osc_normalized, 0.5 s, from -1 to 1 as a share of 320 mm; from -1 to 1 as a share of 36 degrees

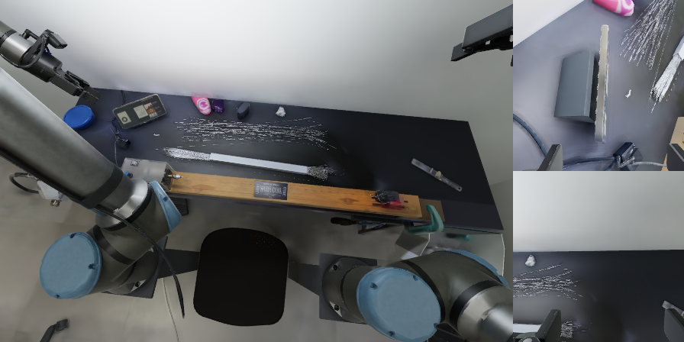R 374 -362 433, 49 1 -87, 0 -100 -1, 88. L 468 515 117, -13 -66 -74, -65 -51 57, 87. Camera 49 -38 671, 38 3 -93, 10 -99 1

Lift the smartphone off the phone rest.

[0.000, 0.000, 0.000, 0.000, 0.000, 0.000, -1.00, -0.001, 0.006, -0.049, -0.054, 0.002, -0.039, -0.99]
